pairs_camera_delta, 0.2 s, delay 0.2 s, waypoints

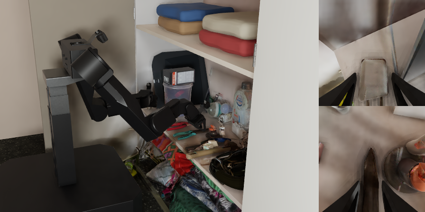R 219 114 1954, 52 68 51, 43 31 -85, 35. L -58 -5 2293, 11 35 93, 99 4 -13, 58. Camera 802, 0 -94 -34

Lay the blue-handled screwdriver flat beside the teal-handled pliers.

R: position x=-10 y=-34 z=-23 rotation rx=+0.1 ry=+0.6 rz=+0.4 grip=-1 | L: position x=-10 y=-21 z=-29 rotation rx=+0.0 ry=+0.0 rz=+0.1 grip=+1
